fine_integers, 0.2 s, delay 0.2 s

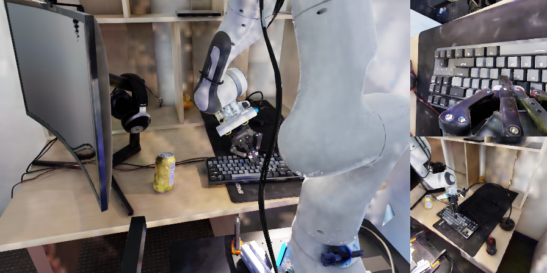R 419 -12 55, -40 -46 -79, 2 86 -51, 0. Camera -343 291 579, 87 -14 -47, -16 -99 0
41882,-1243,5514,-1853,-26433,7217,20

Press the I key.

41964,-1372,3648,-1526,-26369,7103,22
